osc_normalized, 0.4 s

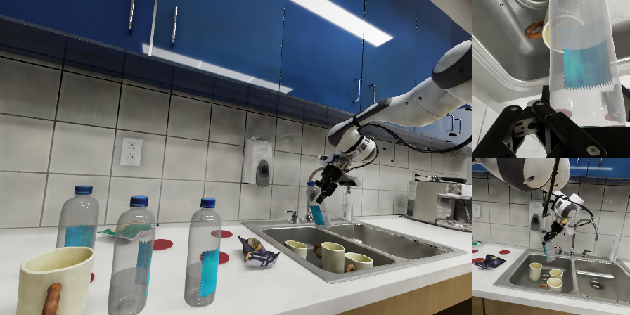R 656 -218 166, 16 50 -85, -94 33 1, 67. Camera 32 441 271, 91 -40 6, -40 -91 8

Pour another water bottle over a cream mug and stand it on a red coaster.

[0.224, 0.615, 0.048, 0.137, -0.046, 0.002, 0.37]
